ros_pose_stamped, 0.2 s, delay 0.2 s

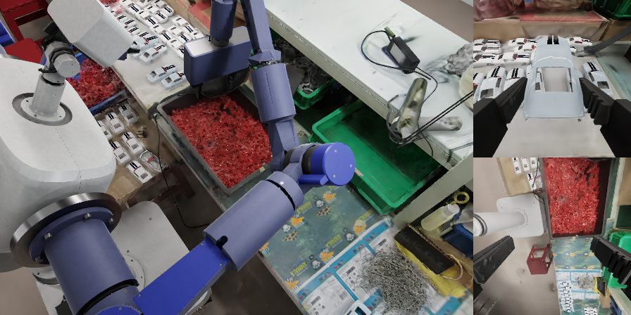R 407 -13 423, -9 9 -99, 99 -12 -10, 82. L 418 593 132, 84 -4 -54, -4 -100 1, 51. Camera 111 -485 1023, 31 40 -86, 80 -61 1
right_pose: {position: {x: 0.4067, y: -0.0133, z: 0.4227}, orientation: {x: -0.748, y: -0.661, z: 0.002, w: 0.065}}
right_gripper: {position: 0.0816}
left_pose: {position: {x: 0.4176, y: 0.5929, z: 0.1320}, orientation: {x: 0.876, y: -0.017, z: 0.482, w: 0.012}}
left_gripper: {position: 0.0509}

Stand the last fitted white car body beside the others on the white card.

right_pose: {position: {x: 0.4067, y: -0.0133, z: 0.4224}, orientation: {x: -0.748, y: -0.661, z: 0.002, w: 0.065}}
right_gripper: {position: 0.0820}
left_pose: {position: {x: 0.4009, y: 0.5856, z: 0.0212}, orientation: {x: 0.878, y: -0.009, z: 0.479, w: 0.006}}
left_gripper: {position: 0.0401}
